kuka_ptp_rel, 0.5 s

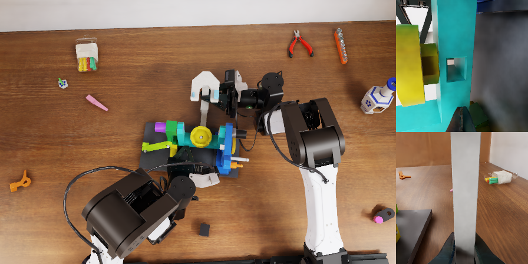R joints 10 145 75 69 -74 0, 466 -10 75, 12 99 0, 99 -12 -3, 12. L joints -47 115 19 75 -34 75, 317 49 48, 93 -18 -31, -32 0 -95, 0. Camera 33 35 906, 36 -2 -93, -4 -100 1

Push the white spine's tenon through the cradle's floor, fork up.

R: PTP_REL {A1 0.08, A2 0.14, A3 -0.71, A4 2.15, A5 0.32, A6 1.55}
R: GRIP(0.0)
